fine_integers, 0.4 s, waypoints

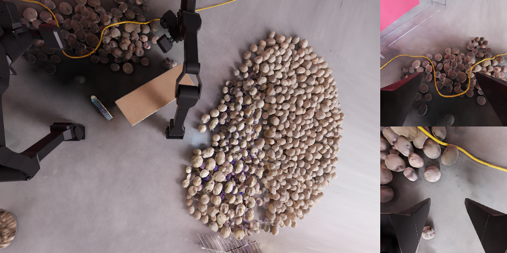R 465 -203 85, 24 26 -93, 71 -71 -2, 56. L 353 225 279, 75 -1 -66, -1 -100 0, 86. Camera 70 -123 861, -4 -23 -97, 1 -97 23
46470,-20319,8472,-27224,-11228,-4882,5608,35299,22525,27914,28562,-124,12964,8598

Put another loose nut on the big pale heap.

46580,-15403,8139,-26505,-11931,-5019,5601,35301,22528,27920,28560,-124,12986,8600
